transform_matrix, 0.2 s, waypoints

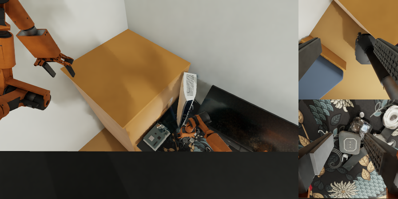R 380 -242 33, 8 -10 -99, 3 -99 10, 46. L 459 362 600, -1 -1 -100, 0 -100 1, 73. Base. Camera 56 -1 1039, 54 1 -84, 1 -100 -1
right matrix: 0.996 0.033 0.079 0.380 0.041 -0.994 -0.097 -0.242 0.075 0.100 -0.992 0.033; gripper: 0.046
left matrix: 1.000 -0.005 -0.010 0.459 -0.005 -1.000 -0.009 0.362 -0.010 0.009 -1.000 0.600; gripper: 0.073
base: 0.000 0.000 0.000

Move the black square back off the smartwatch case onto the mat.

right matrix: 0.997 0.032 0.067 0.379 0.039 -0.994 -0.101 -0.241 0.064 0.103 -0.993 0.030; gripper: 0.048
left matrix: 1.000 -0.005 -0.009 0.459 -0.005 -1.000 -0.008 0.362 -0.009 0.008 -1.000 0.600
base: 0.000 0.000 -0.001
